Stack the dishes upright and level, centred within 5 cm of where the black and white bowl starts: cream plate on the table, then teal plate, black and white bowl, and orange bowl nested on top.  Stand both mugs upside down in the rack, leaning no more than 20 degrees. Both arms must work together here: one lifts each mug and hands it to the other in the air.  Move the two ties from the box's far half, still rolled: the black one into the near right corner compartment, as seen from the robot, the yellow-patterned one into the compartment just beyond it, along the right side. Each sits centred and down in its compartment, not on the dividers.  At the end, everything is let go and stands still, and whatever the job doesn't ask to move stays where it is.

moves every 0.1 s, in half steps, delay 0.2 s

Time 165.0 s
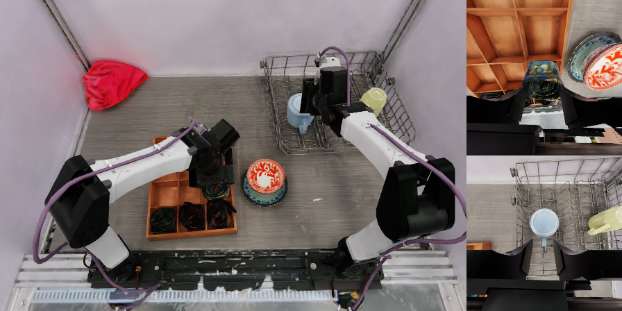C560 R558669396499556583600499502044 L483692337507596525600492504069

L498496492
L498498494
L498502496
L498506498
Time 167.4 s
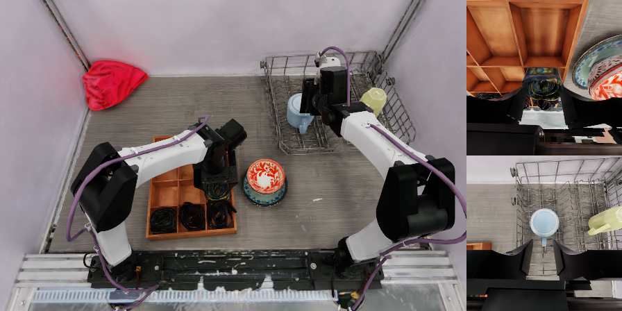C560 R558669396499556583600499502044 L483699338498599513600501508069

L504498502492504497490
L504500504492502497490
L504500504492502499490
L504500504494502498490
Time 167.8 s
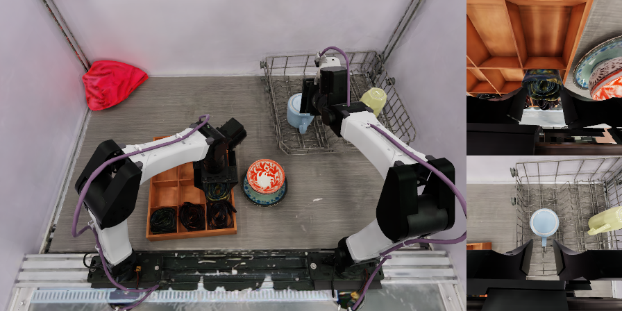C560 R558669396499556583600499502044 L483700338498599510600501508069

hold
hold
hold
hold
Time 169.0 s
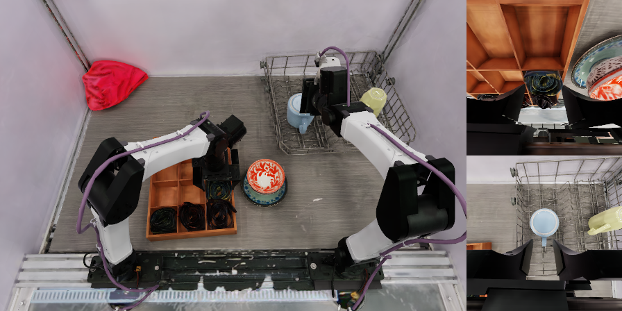C560 R558669396499556583600499502044 L484699338500600507600500506080

hold
L498488498
L498476498
L498452498
L500432500
L498412498
L496400494
L489408491
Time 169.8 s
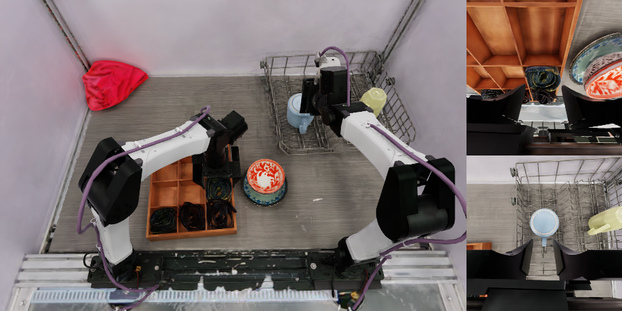C560 R558669396499556583600499502044 L485694339499600507600500506080

L487420487
L485446485
L485462487
L489474491
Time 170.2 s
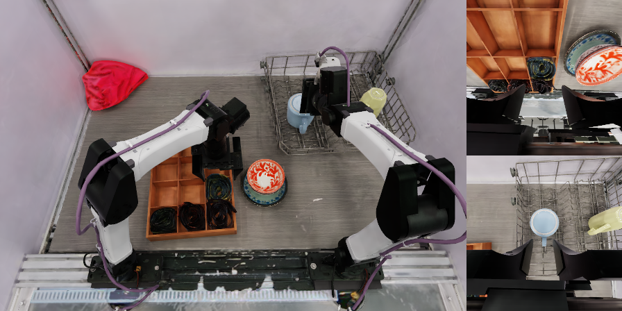C560 R558669396499556583600499502044 L485684340499600506600500506080

L494476494
L496476498506500496500
L498476498506500496500
L498478498506500496500
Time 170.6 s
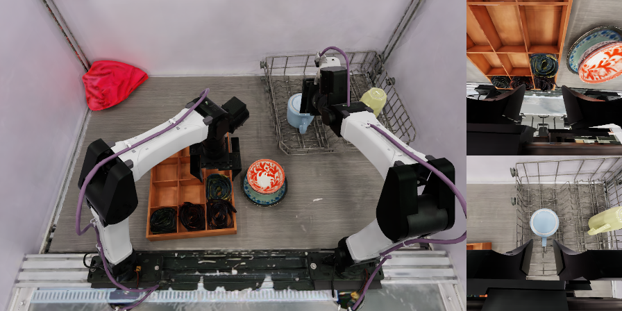C560 R558669396499556583600499502044 L484683338497600504600502506080

L498484500
L498494500
hold
L500506502
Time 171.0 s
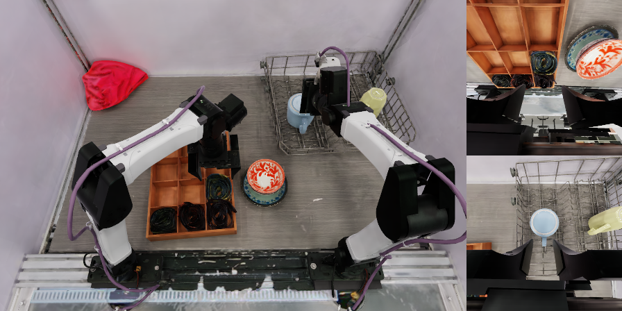C560 R558669396499556583600499502044 L484679338500600507600500506080

L500506502
L500506502
L500504502
L500504500
L500506500
L500506500
L500504500
L500504500
L498504500
L500504500
L500504500
L500504500
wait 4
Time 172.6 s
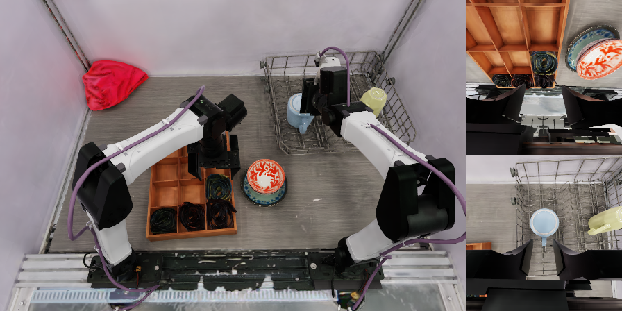C560 R558669396499556583600499502044 L484680338499600507600500506080

hold
hold
hold
hold
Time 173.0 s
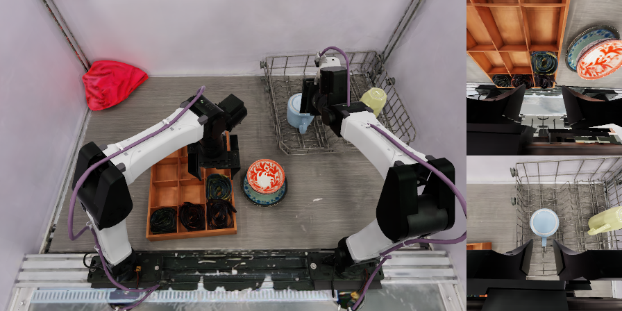C560 R558669396499556583600499502044 L484680338499600507600500506080

done
